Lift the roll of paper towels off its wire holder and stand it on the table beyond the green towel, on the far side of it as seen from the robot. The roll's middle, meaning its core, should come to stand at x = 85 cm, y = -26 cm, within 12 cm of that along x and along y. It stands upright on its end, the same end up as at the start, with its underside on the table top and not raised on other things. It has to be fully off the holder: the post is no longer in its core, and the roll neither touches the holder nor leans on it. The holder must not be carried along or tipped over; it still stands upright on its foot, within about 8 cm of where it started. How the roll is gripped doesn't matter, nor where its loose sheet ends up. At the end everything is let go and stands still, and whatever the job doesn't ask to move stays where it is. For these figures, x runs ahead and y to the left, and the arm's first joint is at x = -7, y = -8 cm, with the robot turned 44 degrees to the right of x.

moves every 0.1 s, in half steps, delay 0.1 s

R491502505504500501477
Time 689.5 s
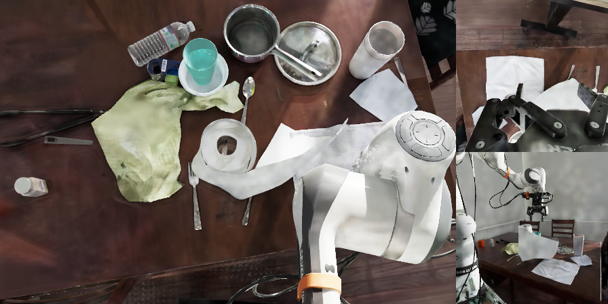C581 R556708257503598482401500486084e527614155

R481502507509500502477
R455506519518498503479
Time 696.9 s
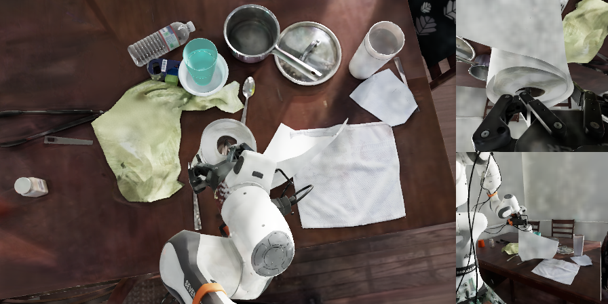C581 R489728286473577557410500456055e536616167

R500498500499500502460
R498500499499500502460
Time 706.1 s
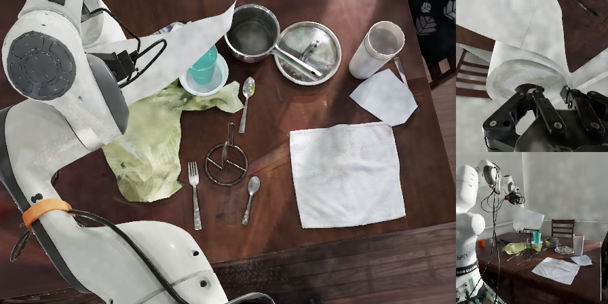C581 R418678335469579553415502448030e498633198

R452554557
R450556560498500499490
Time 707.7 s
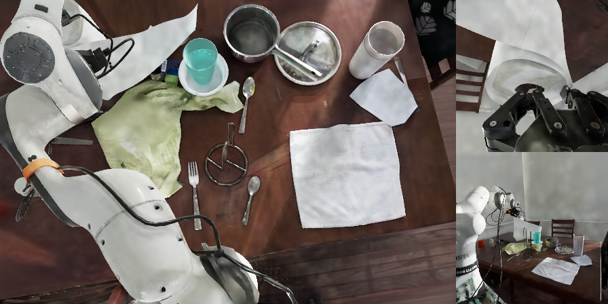C581 R398716349468580552416502446030e483666216

R508540514
R510536512
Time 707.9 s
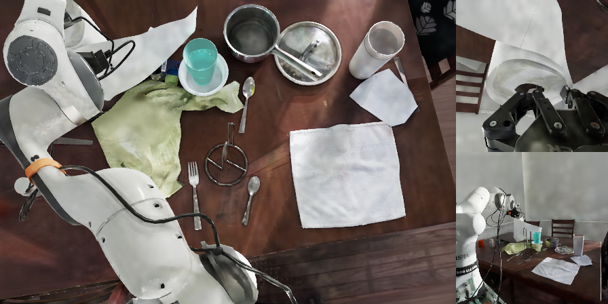C581 R398718350468579552416501446030e483667216

R510536512
R512536511
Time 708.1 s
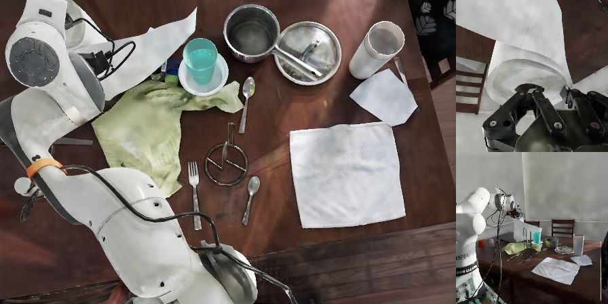C581 R398720350468579552416501446030e483668217

R511532509
R511532509
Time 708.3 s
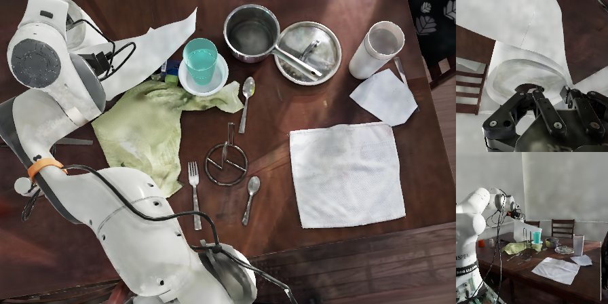C581 R398721350468579552416501446030e483669217

R513534509
R513534509
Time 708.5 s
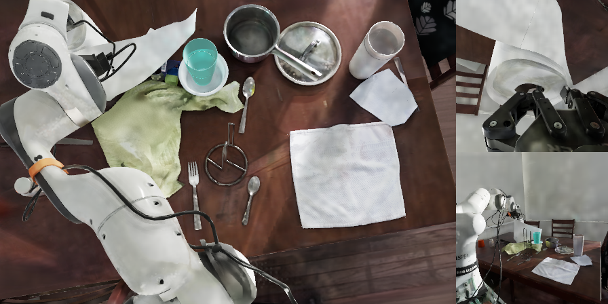C581 R397722350468579552416501446030e483669217

R513530509
R513526509
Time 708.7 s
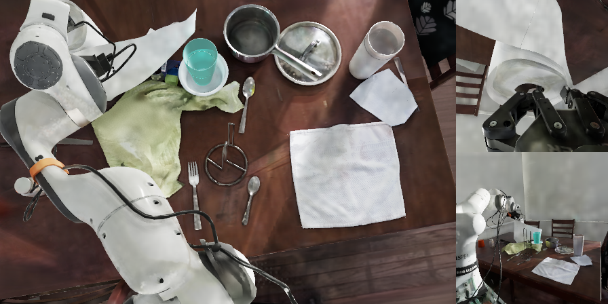C581 R397723350468579552416501446030e483670217

R512522507
R514518506
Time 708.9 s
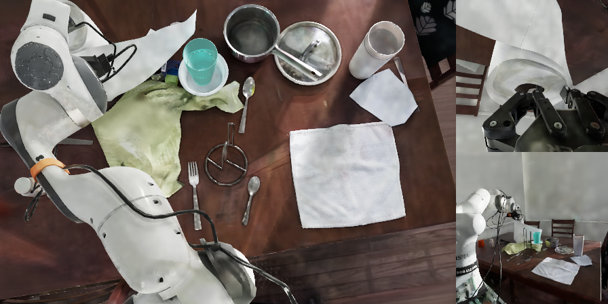C581 R397723350468579552416501446030e483670217

R514518506
R514518506
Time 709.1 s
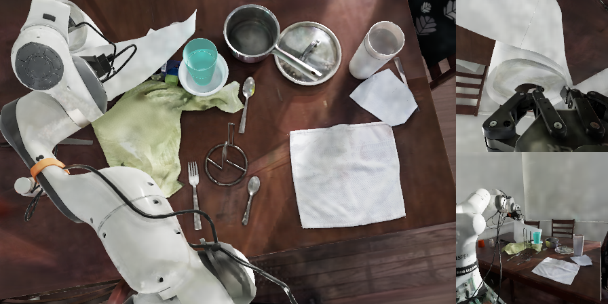C581 R398724350468579552416501446030e483670217

R512516507
R510512506
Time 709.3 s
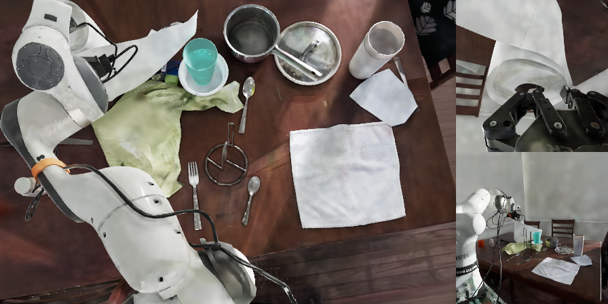C581 R399725351469579552415502447030e483670217

R505506503
hold
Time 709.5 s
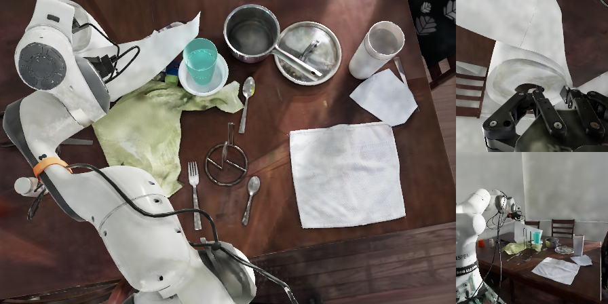C581 R399726351470580552415502447030e483671217

hold
R498496501
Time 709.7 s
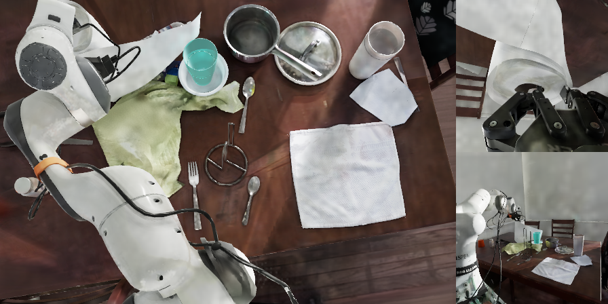C581 R399726351469580552415502447030e483671217

R498496501
R498496501
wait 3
R500504500
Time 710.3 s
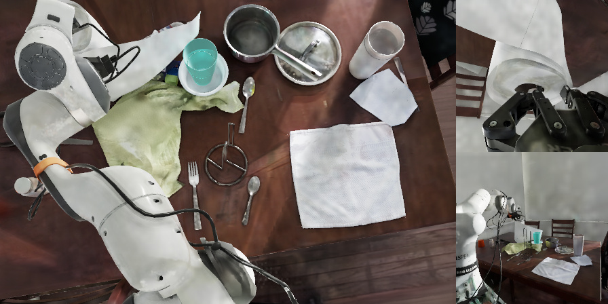C581 R399726351469579552415502447030e483671217

R500512500
R500516500
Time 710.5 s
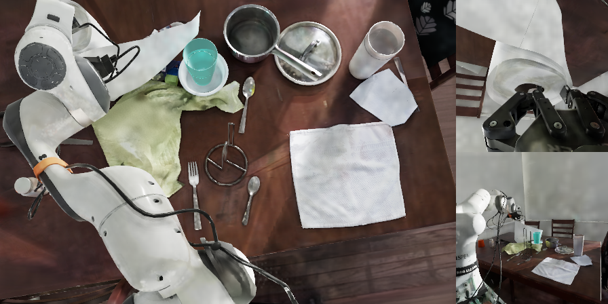C581 R399726351469580552415502447030e483671217

R500522500
R500524500
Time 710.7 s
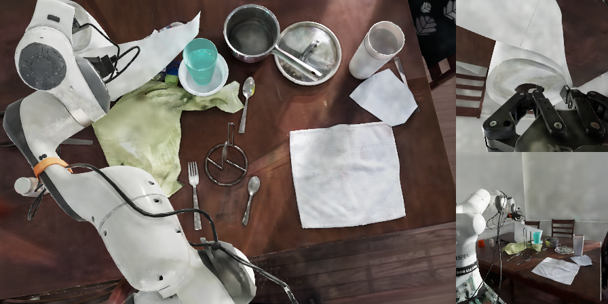C581 R399727351470580552415502447030e482671218

R500526500
R500526500
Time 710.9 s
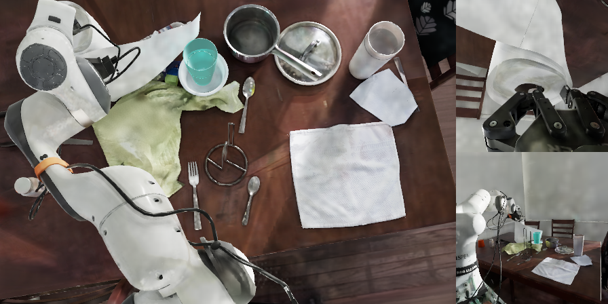C581 R399728351470580552415502447030e482672218

R500524500
R500524500
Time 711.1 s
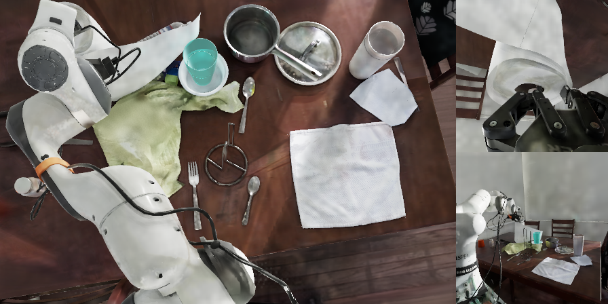C581 R399729351469580552415502447030e482672218

R502528499
R502528499
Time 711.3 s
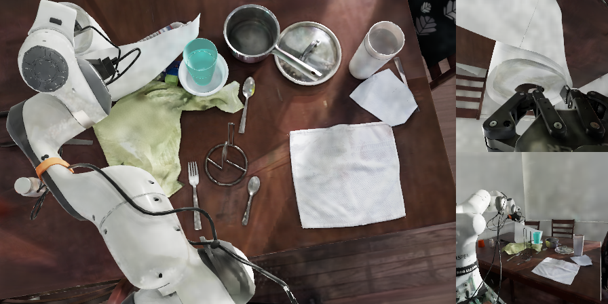C581 R399729351469579552415502447030e482672218

R500500500
hold
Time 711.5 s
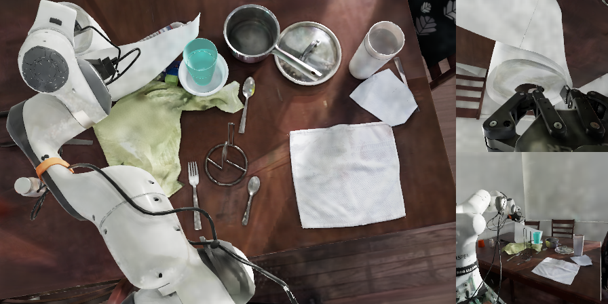C581 R398729351469579553415502447030e482672218

hold
hold
hold
R500506500
R500512500
R500518500
R500522500
R500526500
R500532500
R502532499
R502530499
R502530499
R502530499
R502530499
R502530499
R500500500
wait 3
R500500500500500500526
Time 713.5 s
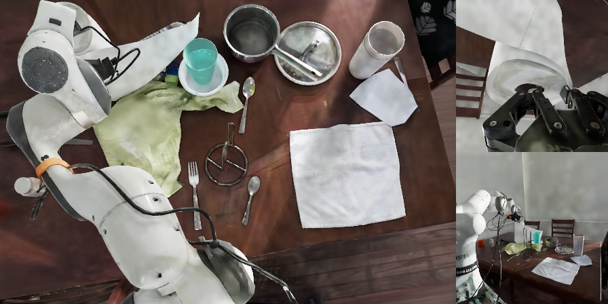C581 R398729351469579553415502447030e482672218

R500500500500500500526
R500500500500500500526
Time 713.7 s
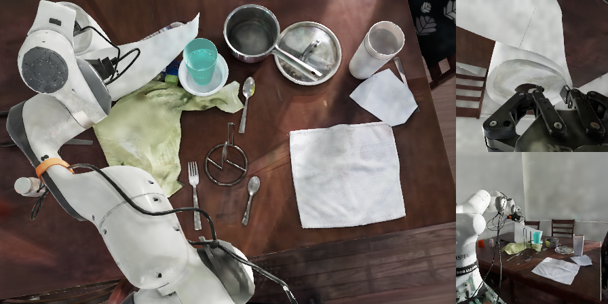C581 R398729351469579553415502447040e482672218

R500502500500500500519
R500500500500500500511
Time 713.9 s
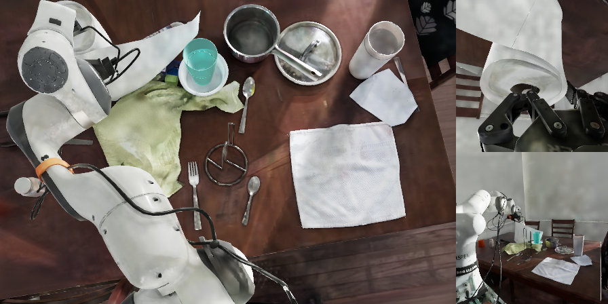C581 R398729351469579553415502447054e482672218

hold
hold
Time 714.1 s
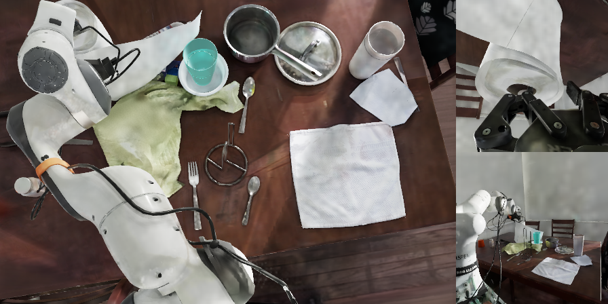C581 R398729351469579553415502447056e482673218

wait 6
R501492498
R501486498
R504466493
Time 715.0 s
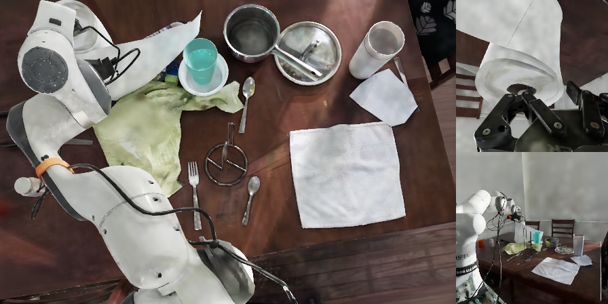C581 R398729352469579553415502447056e482672218

R507448488
R517424472
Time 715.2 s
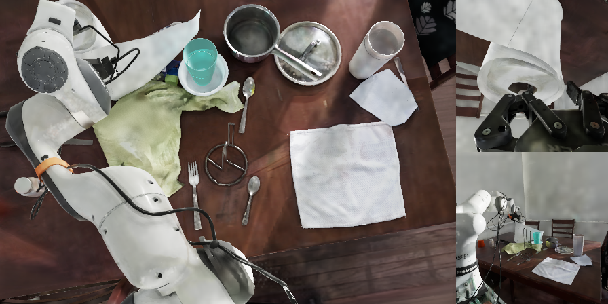C581 R398726352469578554415502447056e482672218

R529412454
R543416432495500497529
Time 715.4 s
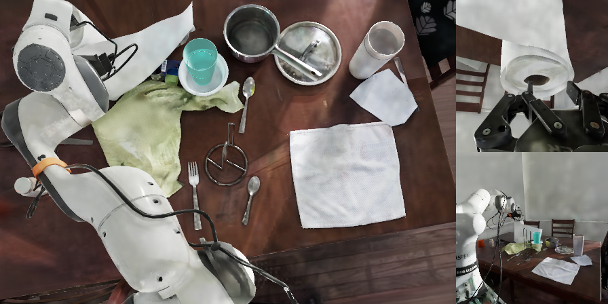C581 R399717351468577555415502447057e483666216

R554424412493500496529
R555440409493500496526
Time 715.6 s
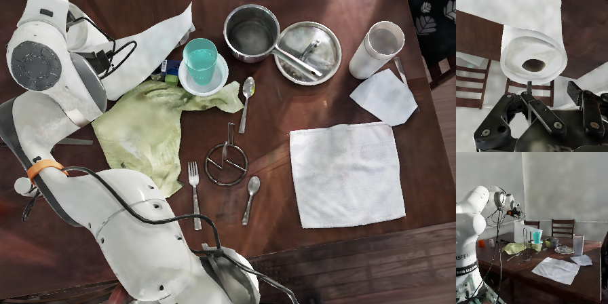C581 R400712349468577555415502448067e485660214

R555454409495500495518
R547474422495500497509
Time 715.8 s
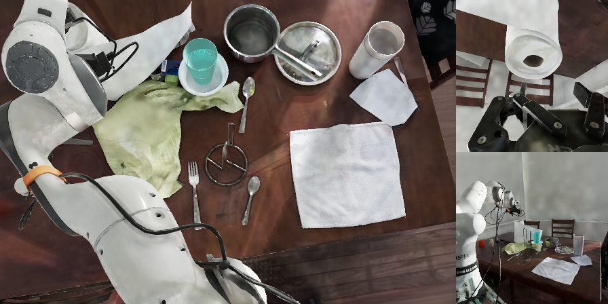C581 R403706345469578554415502448083e487653210

R537490433
R527502449
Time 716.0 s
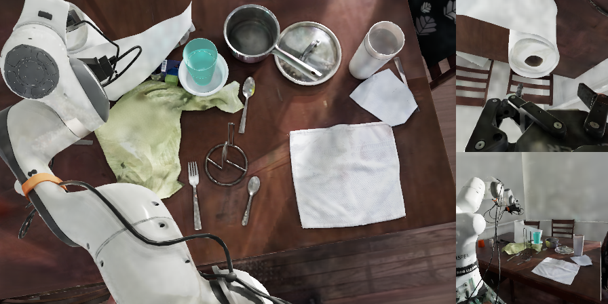C581 R405704342469579553415502448084e489648208

R520508461
R514510469
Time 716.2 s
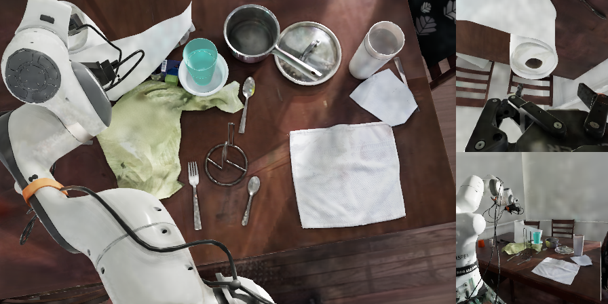C581 R406704340470579553415502448084e489646206

R511510474
R508506477
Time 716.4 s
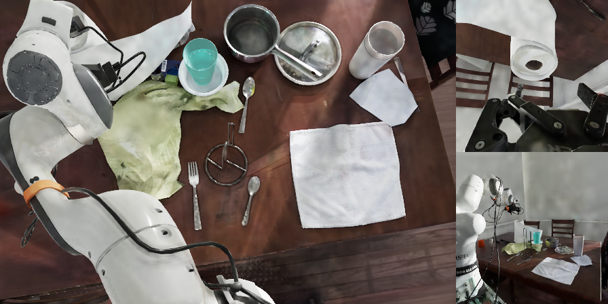C581 R407704340469579553415502448084e490645206

R508510477
R509518479
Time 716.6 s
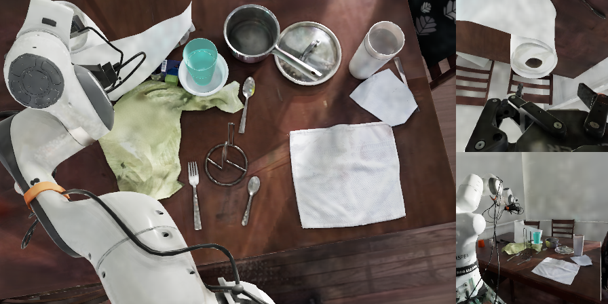C581 R407702339469578554415502448084e490643205

R505524482
R503524489
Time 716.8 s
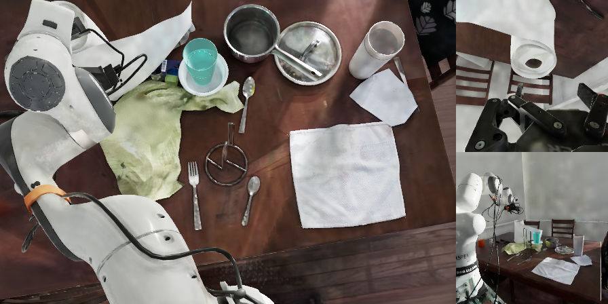C581 R408703337469579553415502448084e491642204

R498518494
R498508501
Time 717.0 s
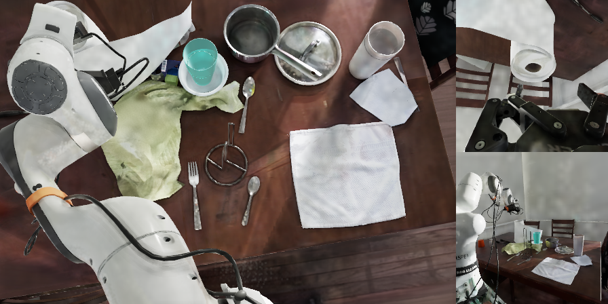C581 R408705336469579553415502448084e491642204

R497500503
R497496505
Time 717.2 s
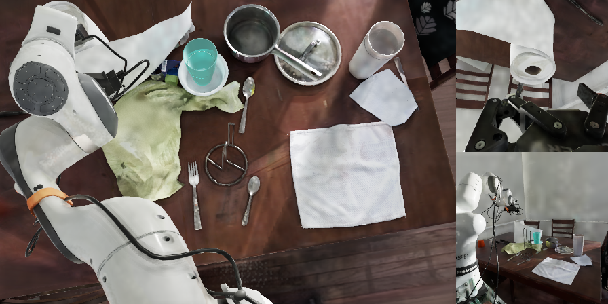C581 R408705336469579553415502448084e491642204

R497496505
R497496505
R497496505
R497496505
R497498505
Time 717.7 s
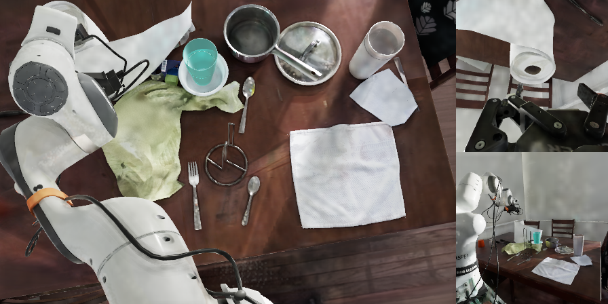C581 R408705336469579553415502448084e491642204

R497498505
R499500504
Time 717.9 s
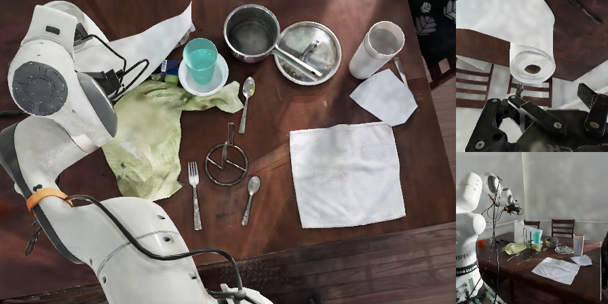C581 R408705336469579553415502448084e491642204

R499502502
R499504502
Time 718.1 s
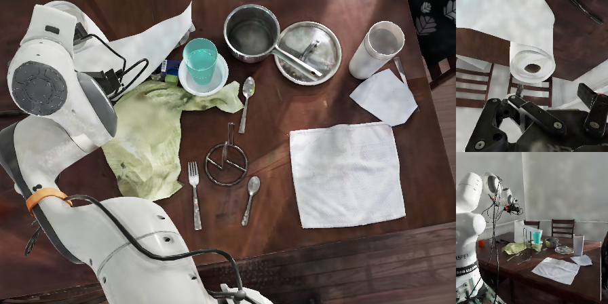C581 R408704336469579553415502448084e491642204

R499504502
R499504502
R499504502
R501504502
R501504502
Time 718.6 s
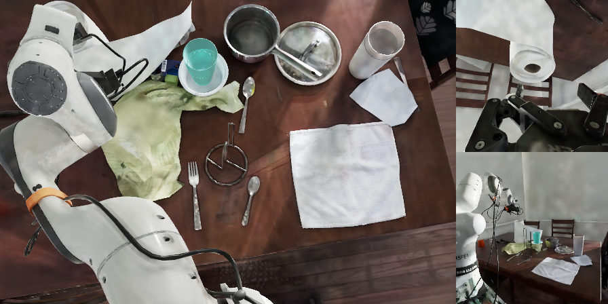C581 R408705336469579553415502448084e491642204

hold
hold
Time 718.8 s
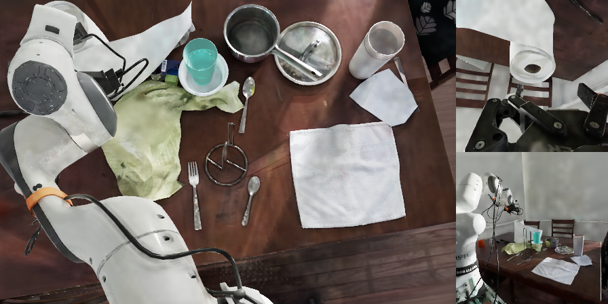C581 R408705337469579553415502448084e491642204

hold
hold
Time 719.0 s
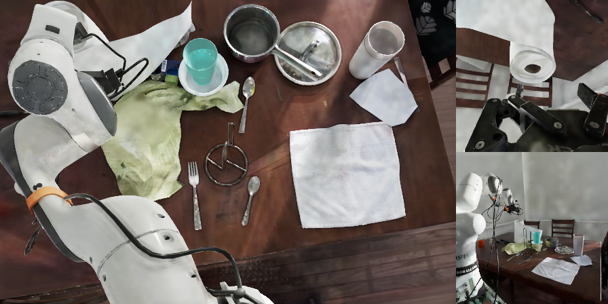C581 R408705337469579553415502448084e491642204

hold
hold
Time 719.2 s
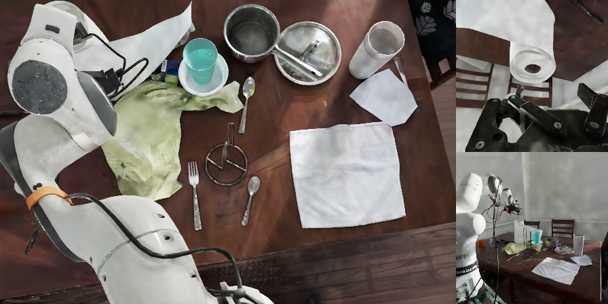C581 R408705337469579553415502448084e491642204

hold
hold
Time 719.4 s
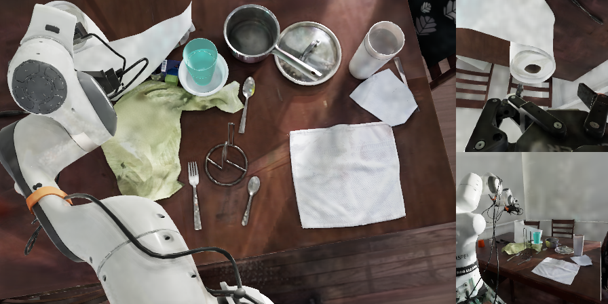C581 R408705337469579553415502448084e491642204

done
